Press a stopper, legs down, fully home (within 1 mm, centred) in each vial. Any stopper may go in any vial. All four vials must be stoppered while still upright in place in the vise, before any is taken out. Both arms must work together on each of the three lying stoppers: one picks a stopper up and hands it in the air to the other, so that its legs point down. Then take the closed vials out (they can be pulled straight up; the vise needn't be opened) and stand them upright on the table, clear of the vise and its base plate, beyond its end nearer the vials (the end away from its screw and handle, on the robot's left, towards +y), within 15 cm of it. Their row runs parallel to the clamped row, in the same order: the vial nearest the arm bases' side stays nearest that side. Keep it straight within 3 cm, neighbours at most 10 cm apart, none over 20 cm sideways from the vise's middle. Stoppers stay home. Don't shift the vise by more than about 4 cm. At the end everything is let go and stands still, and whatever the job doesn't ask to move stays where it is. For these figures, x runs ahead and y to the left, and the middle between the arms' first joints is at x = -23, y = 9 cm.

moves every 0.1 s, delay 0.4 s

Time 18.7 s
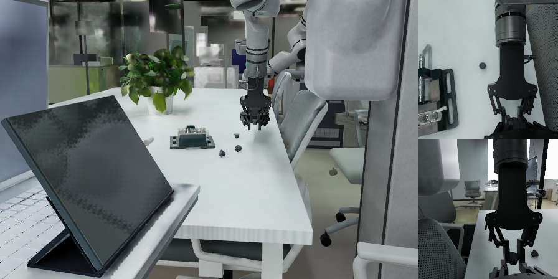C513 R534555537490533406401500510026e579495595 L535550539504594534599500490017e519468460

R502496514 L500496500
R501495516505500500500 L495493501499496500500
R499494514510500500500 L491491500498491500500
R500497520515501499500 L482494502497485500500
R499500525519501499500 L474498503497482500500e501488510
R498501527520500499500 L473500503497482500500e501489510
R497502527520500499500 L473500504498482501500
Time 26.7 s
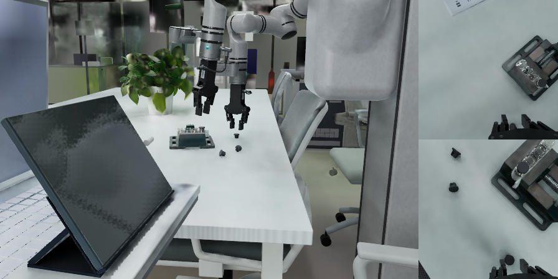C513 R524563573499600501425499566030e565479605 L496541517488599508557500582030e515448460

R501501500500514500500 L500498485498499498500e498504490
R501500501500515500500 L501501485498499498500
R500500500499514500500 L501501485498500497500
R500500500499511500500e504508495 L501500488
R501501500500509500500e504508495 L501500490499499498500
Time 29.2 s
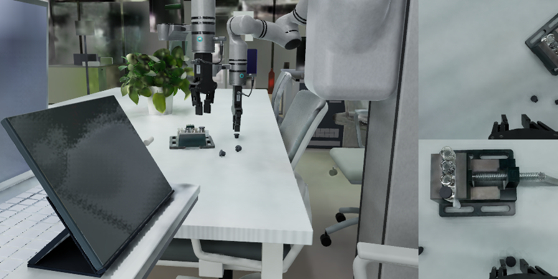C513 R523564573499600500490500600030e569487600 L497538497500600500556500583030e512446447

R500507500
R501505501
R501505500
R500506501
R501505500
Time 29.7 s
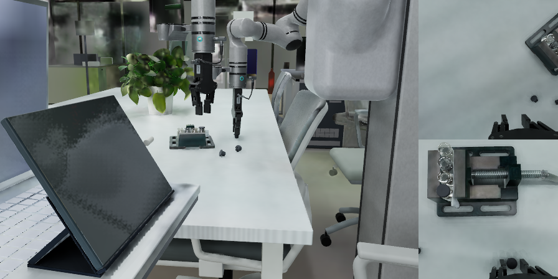C513 R523566573499600500490500600030e569488600 L497538497500600500556500583030e512446447

R501502501
hold
hold
hold
R500500501501500500494
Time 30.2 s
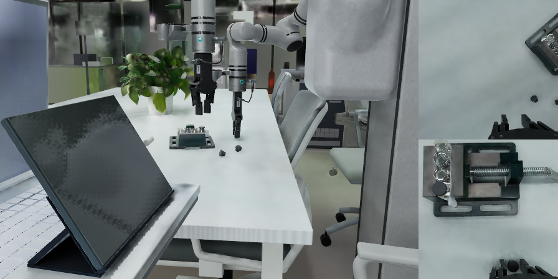C513 R524569573500600500490500600030e570488599 L497538497500600500556500583030e512446447

R500500500501500500494
R500500500500500500488
R500500499500500500488
R500500500500500500488
R500500500500500500491
R500500500500500500494
R500500500500500500494
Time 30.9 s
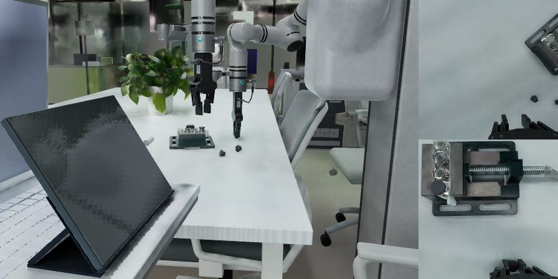C513 R524569573500600500490500600020e570489599 L497538497500600500556500583030e512446447

R500500500500500500504
hold
hold
hold
R500494500 L503505504500496500500
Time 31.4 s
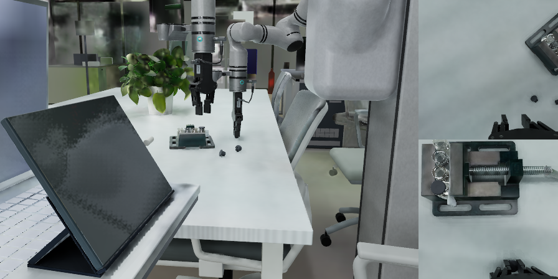C513 R524569573500600500490500600018e569488599 L497538497500600500556500583030e512447447

R500488500 L506510507500492499500
R492483496 L509516512500489499500
R485481492 L511519515500486500500
R476483485 L512517515500487501500
R472488481 L510515513500489500500
R473490479 L507513511500491500500
R473490480 L507513511500491500500
R472490480 L508513512500490501500
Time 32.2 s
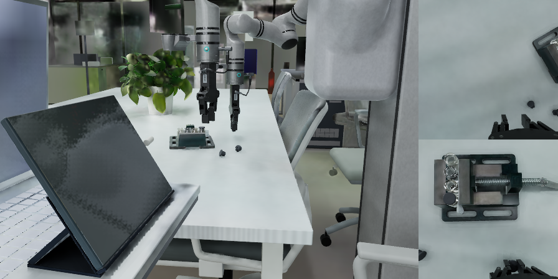C513 R520562571500600500491500600018e564486598 L501544501501600500538500592030e512450451

R473490480 L508513511500491501500
R473490479 L509513512501491500500
R472490479 L508514512501490500500
R473491479 L508513511500491500500
R473491479 L508513510500491500500
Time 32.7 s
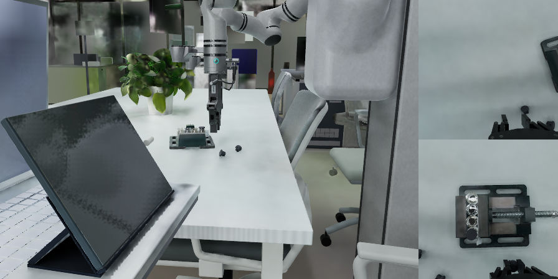C513 R506557562500600501491499600018e549483590 L506551506500600499519501598030e514455457

R474491479 L508513511500491500500
R476491481 L507512510500492500500
R484494486 L506508508500495501500
R487497489 L504506506500495501500
R488500490 L503506506500495500500
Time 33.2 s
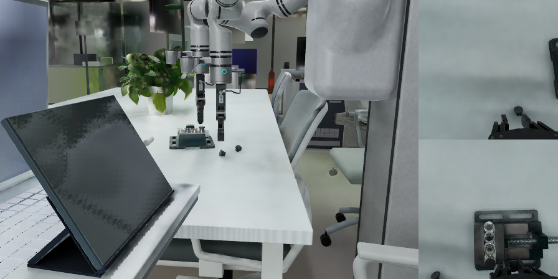C513 R493553553500600501491499600018e537478580 L509558511501600500501500600030e516459462

R488500490 L503506506500496500500
R490500491 L504505506501497500500
R492500493 L503504505501498500500
R493500494 L502504503500497501500
R493500494 L502504503500497501500
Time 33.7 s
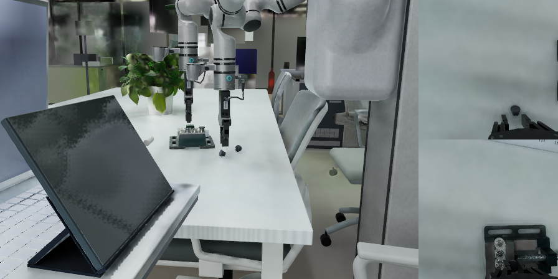C513 R485551547500600500491499600018e531473571 L512562513501600499489501599030e519462465

R493499494 L502504504500498500500
R494499494 L501503504
R496500496 L502502503
R499500497 L501500503
R500500498 L500500503
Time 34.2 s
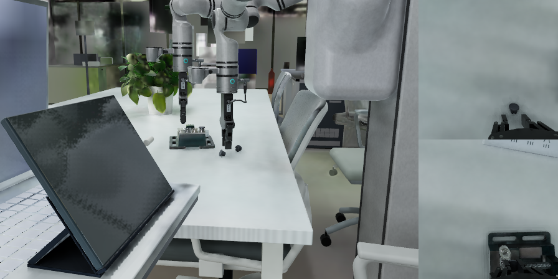C513 R481552545500600501491499600018e529471566 L513564515501600499484501599030e520463467

L500500502
L501500502
hold
hold
hold
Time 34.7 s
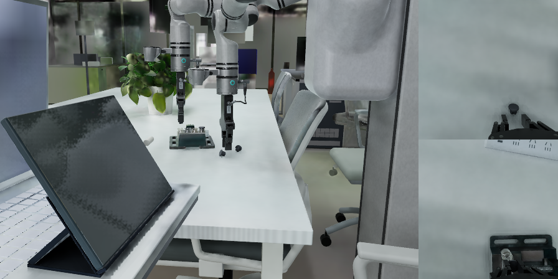C513 R480552544500600500490499600018e528470564 L513565515501600499483501599030e520464468

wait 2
R500501499
R500503499
R500505500
R500506501
R500506501
R500507502
R500508502
R500500500
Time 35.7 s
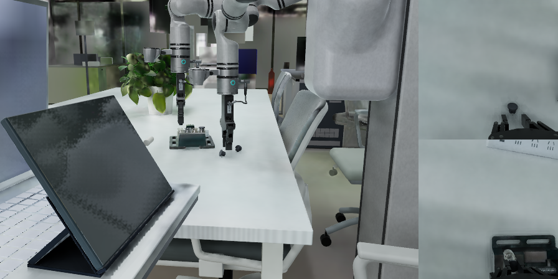C513 R480553542500600499490500600018e528470564 L514565516501600499483501599030e520464468

R500500500500500500500
hold
R501501501
R501501502
R501498502
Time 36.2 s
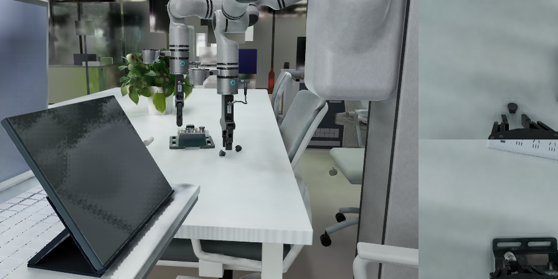C513 R479554542499600499490500600018e528470563 L514565516501600499483501599030e520464468

R500494502501501499500
R502494503
R501495503
R501498503
R501500503
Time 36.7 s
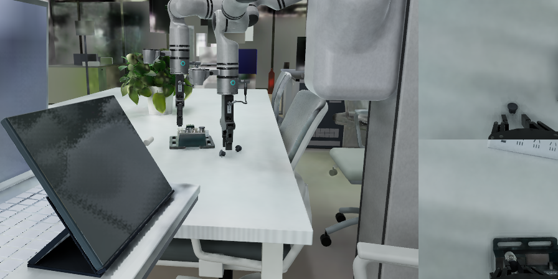C513 R479553542499600500490500600018e528470563 L514565516501600499483501599030e520464468

hold
hold
hold
hold
hold
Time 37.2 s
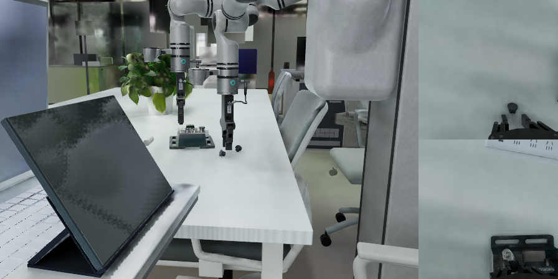C513 R480552543500600500491500600018e528470564 L514565516501600499483501599030e520464468

R500501500
R500502500
R500504500
R500505500
R500506500
R499507500
R499508499
R500507500
R500506500
R500506501
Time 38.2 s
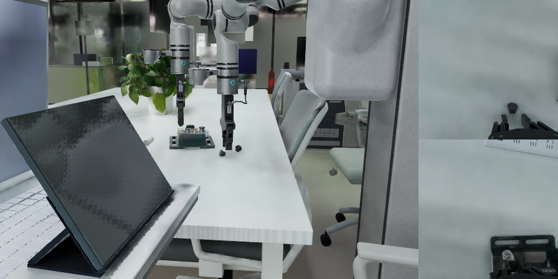C513 R480554543500600500491500600018e528471564 L514565516501600499483501599030e520464468

R501506501
R500505500
R500505500
R500503501
R500502501
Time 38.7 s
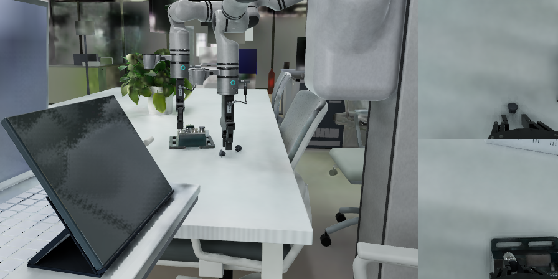C513 R480557543500600499491501600018e529471563 L514565516501600499483501599030e520464468

hold
hold
hold
hold
hold
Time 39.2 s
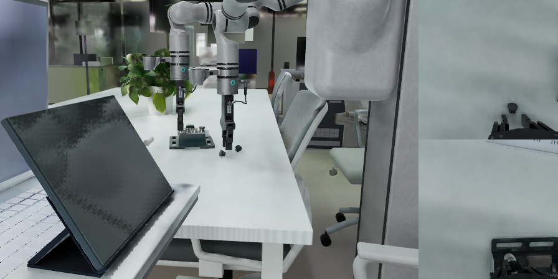C513 R480558543500600499491501600018e529472562 L514565516501600499483501599030e520464468

hold
R500501500501499500514 L499503501500498500496
R500501500501499500514 L499505501501497500500
R501501500501500500511 L500504501
R501500497 L500505499
R501499497 L499507499
R501499496 L500506499
R501497497 L501505499
R500494499 L501505499
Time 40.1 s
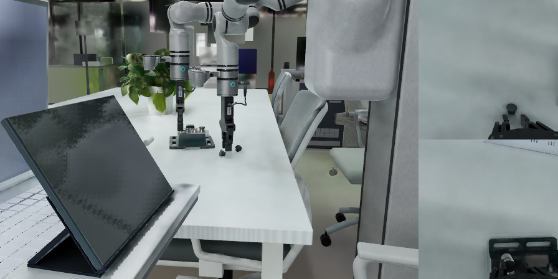C513 R479557544500600501491498600029e528471562 L513566517500600500481500598027e521464468

R500493500 L500505499e501498503
R499492499 L500505499e501497504
R499495499
R499498499 L499503500
R499499498 L499506500
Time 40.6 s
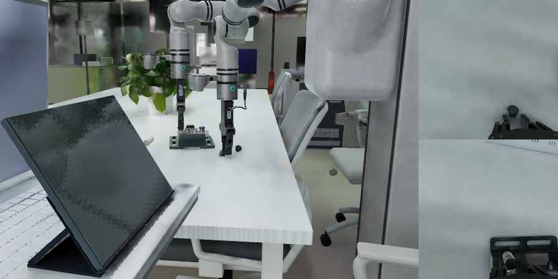C513 R480556544500600501491499600031e528471562 L513569516501600500480500598026e522466468

R500499498 L500505500
R500499498 L501503499
hold
hold
hold
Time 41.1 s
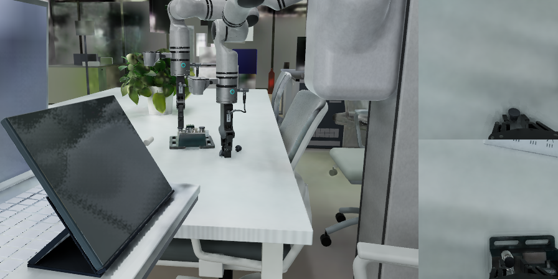C513 R480555544500600501491499600031e528471563 L513571517500600500480500598026e522466470

hold
R500496500500501500500 L500500499499500500473
R500493501500503500500 L500500499500500500474
R500491505500505501500 L501500500500501500485
R501491509500507501500 L499500500500500500490
R503494513500507500500 L499499500500500501490
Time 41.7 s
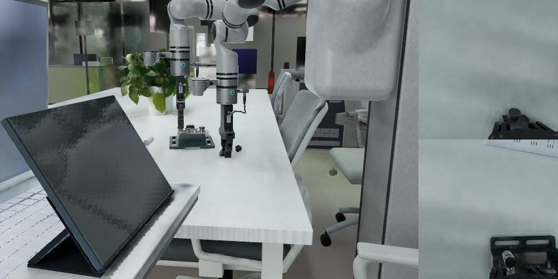C513 R480554543500600501491499600031e528471563 L513571516500600500480500598021e522466470

R503495514500507500500 L501498500500500500490
R503495514500507500500 L499492500
R503496515500507500500 L499488500
R503497515500507500500 L500486500
R503497514500507499500 L500486500
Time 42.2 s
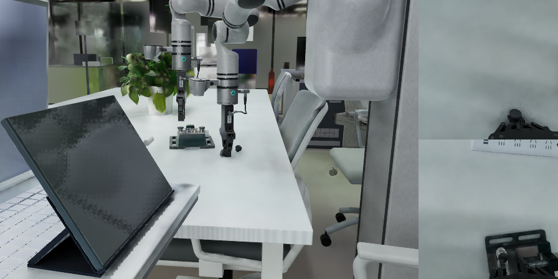C513 R480550547499600501502499600031e529470567 L514571516500600500481500598010e522466470

R504497514500507499500 L499491500500519501490
R504496514500507500500 L499497500500537501490
R507497512500507500500 L500499501500541500490
R509497510500507500500 L500499500500541500490
R512497506500507500500 L501500500500541500490
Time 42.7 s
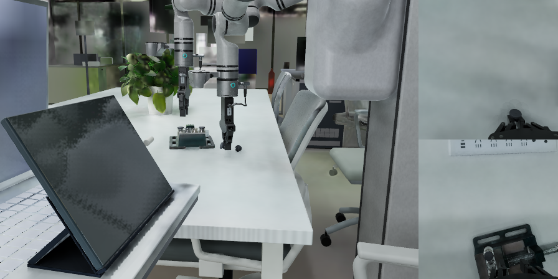C513 R482548553500600500514500599031e531470573 L514566516500600500487500599010e520463468

R513497502500507500500 L501500500500542500490
R513499498500507500500 L501499501504524502490
R512500495500507500500 L502498502508507503490
R511500493500506500500 L501497502512505505490
R511501491500506500500 L501496503515505506490
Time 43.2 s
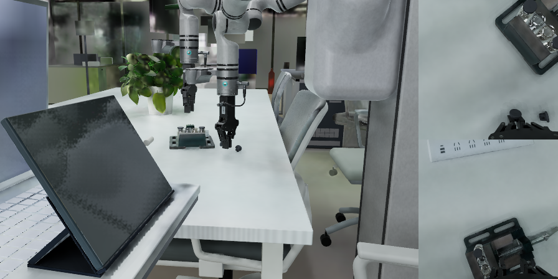C513 R486546557499600500528500596031e534472578 L513565516500600500562500579010e520462467

R511501491500507499500 L502496503516506507490
R511501491500506499500 L501496503516506507490e494513459
R510501491500506500500 L503496504516506507490e499523457
R511501490500507500500 L503496503516505508490
R511501490500507500500 L505497503516506508490
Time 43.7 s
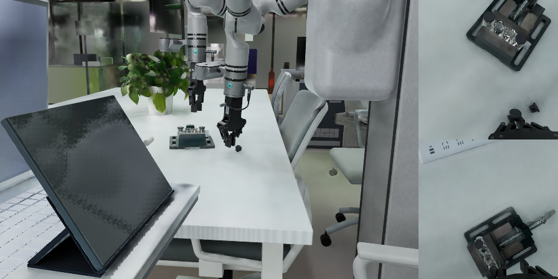C513 R492545554499600500540500592031e536476580 L516564518493598520576492565010e515461455

R511501490500506500500 L505496504516505508490
R511501491500506500500 L505496503515504508490e526542454
R510501491500506500500 L505497503515505509490e535545454
R510501490500506500500 L507498503516503508490
R510500490500507500500e500500500 L508497503515503508490
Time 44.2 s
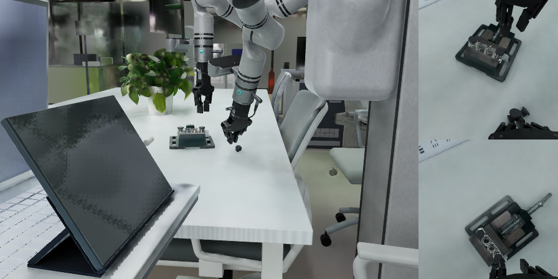C513 R497545549500600500552500585031e537479578 L517562521483586548585487552010e517471435

R511500490500507500500e499498501 L508496504515504508490
R510500491500506500500 L506496503516503508490
R510500491500506500500 L507497502516500507490
R511501490500506499500 L508496504516501508490
R510501490501506499500 L507494505516501508490
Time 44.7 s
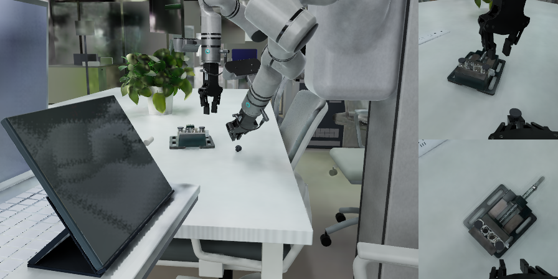C513 R502545544500600500563500578031e539481577 L519559523475566571592492539010e535490415

R510501490501506500500e498497500 L505494504515502509490
R510500489500505501500e498496503 L504495503510500505490
R509499491500505501500 L502496502504500501490
R509500491500506500500 L500496502e496499499
R511500490500506499500
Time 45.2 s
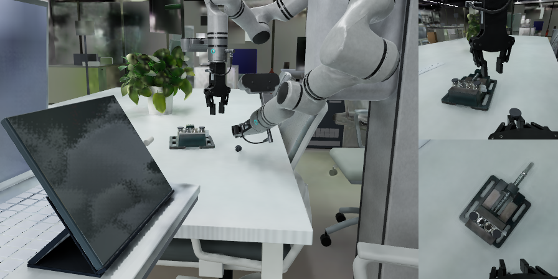C513 R508545539500600501573499569031e539483576 L522558525470539587594499533010e562502409

R510500489500506500500e497497499
R510500489500506500500e496494501
R509499490500506501500
R509500490500506501500
R510501490500505500500
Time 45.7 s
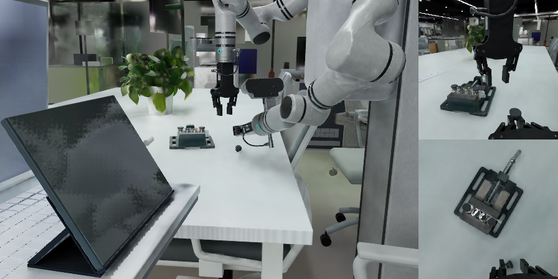C513 R513545535500600500581499559031e538483574 L522557526469533589594500533010e565503409

R510501490500506500500e496495499 Le493498499
R510502490500506500500e495493500 Le492498499
R508501490500506500500
R505501494500503500500
R505503494500502500500
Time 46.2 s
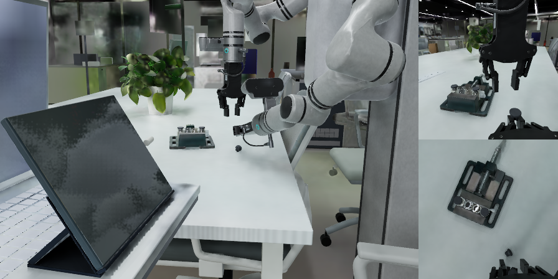C513 R518545529500600500588500548031e538483573 L523557526469533589595500532010e565503409

R505504495500504500500e497495501
R507505495500503500500e496494502
R502502497
R500503498500502501500
R500506499500503500500
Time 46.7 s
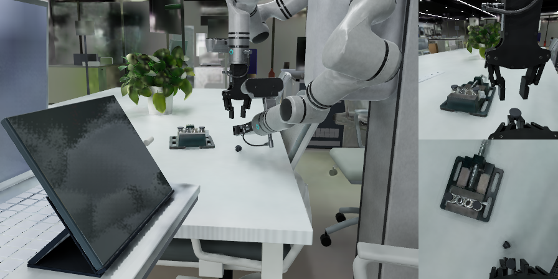C513 R522546526500600500592500539031e537482572 L522557526469533589594499533010e563502409

R501508499500503500500
R501508499500503500500
R501504498e499497502
R501502499e498495502
hold
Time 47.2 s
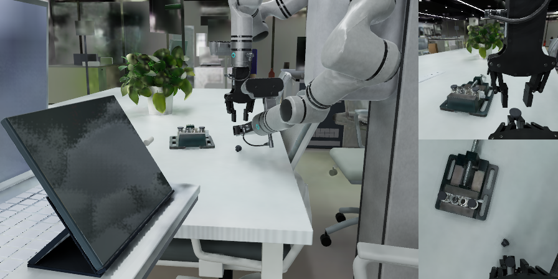C513 R523548525500600500594500535031e536481572 L523557526469533589595499533010e563502409

hold
hold
hold
R500502500
R499504500
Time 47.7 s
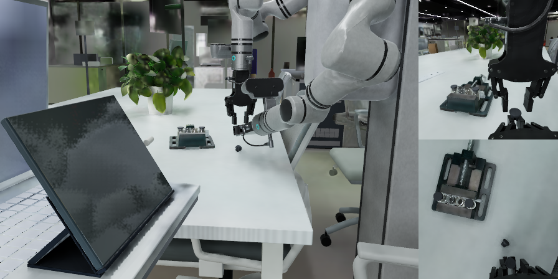C513 R523549525500600500594500533031e536481573 L523557526469533589595500533010e563502409

R499505500
R500506500
R501507500
R501507500
R500504500
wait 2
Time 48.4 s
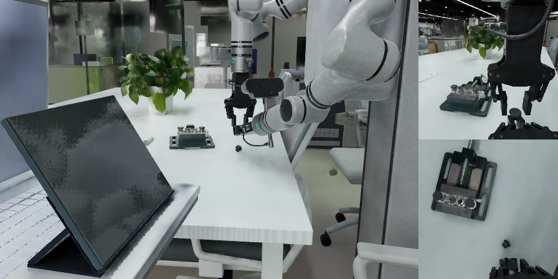C513 R523551525500600500594500533031e537481573 L523557526469533589595500533010e563502409

hold
R500501500500501500494
R500501500500501500494
R500500500500500500488
R500500500500500500488
R500500500500500500488
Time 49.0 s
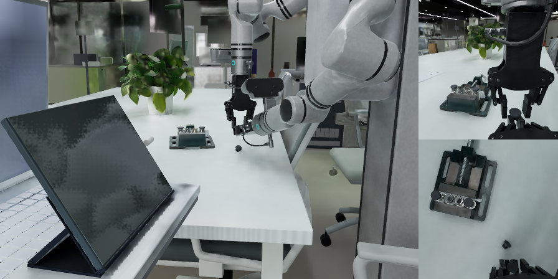C513 R523553525500600500594500533030e537482573 L523557526469533589595500533010e563502409

R500500500500500500490
R500500500500500500494
R500500500500500500494
R500500500500500500494
R500500500500500500504
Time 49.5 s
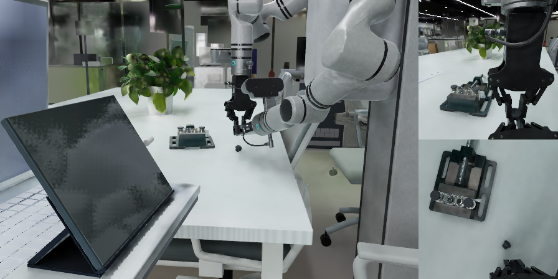C513 R523553525500600500595500533017e537482573 L523557526469533589595500533010e563502409

hold
hold
L500500500499500500516
L500500500499500500516
L500500500500499500513
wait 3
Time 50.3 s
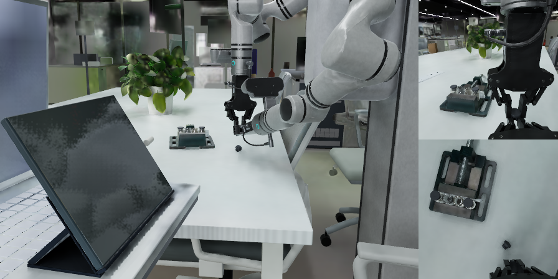C513 R523553525500600500595500533018e537482573 L523556526470533589595500532017e563502409

hold
R500498500 L502498494
R500496500 L505495488
R497493502500495500500 L504498488495501501500
R494490503500490500500 L502500493491502501500
R487492507500487500500 L501500494487503502500
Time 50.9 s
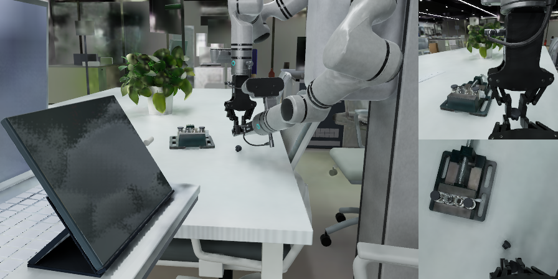C513 R523553525500600500595500533018e537482573 L523556525469533589594500533025e564502409

R481495510500484500500 L502501492483504503500
R478497512500483501500 L500502495482505503500
R478498511500483501500 L499505498482505502500e496508515
R479498511501483500500 L498505502483506502500e493511523
R479498511501483500500 L502504505484505500500
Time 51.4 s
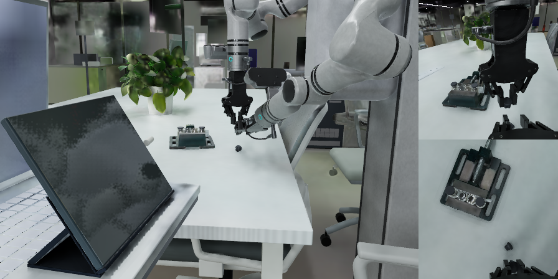C513 R520550526501600500587499548018e536479574 L524555521471545584595506529025e564501406

R479498511500483500500 L500504506484506501500
R479499511500483500500 L498503507484507501500
R479499511500483500500 L498503506484508501500
R479499511500482500500 L499503507484508501500
R479498511500482501500 L500503507484508500500e457483540
